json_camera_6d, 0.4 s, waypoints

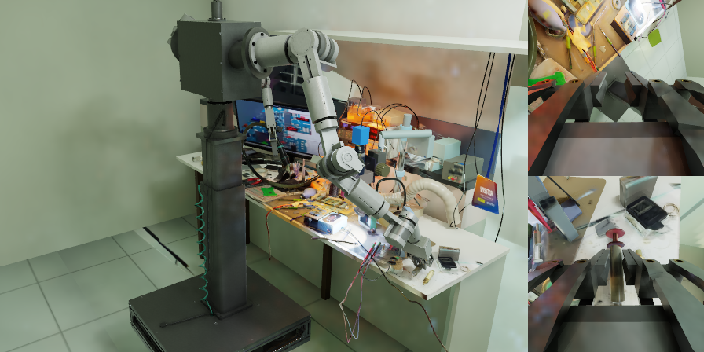R 565 315 1676, 36 54 76, 77 28 -57, 18. L 52 -108 2158, 13 98 -14, -7 -13 -99, 26. Base. Camera 907, 0 -94 -34
{"right": {"position": [0.565, 0.315, 1.676], "rotation": [0.518, -0.795, 0.316, 0.774, 0.278, -0.569], "gripper": 0.018}, "left": {"position": [0.052, -0.108, 2.158], "rotation": [0.989, -0.139, -0.047, -0.066, -0.134, -0.989], "gripper": 0.026}, "base": [0.000, 0.000, 0.000]}

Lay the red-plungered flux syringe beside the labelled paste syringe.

{"right": {"position": [0.567, 0.320, 1.680], "rotation": [0.518, -0.791, 0.326, 0.771, 0.267, -0.578], "gripper": 0.011}, "left": {"position": [0.052, -0.109, 2.158], "rotation": [0.989, -0.142, -0.047, -0.066, -0.134, -0.989], "gripper": 0.025}, "base": [0.000, 0.000, 0.000]}
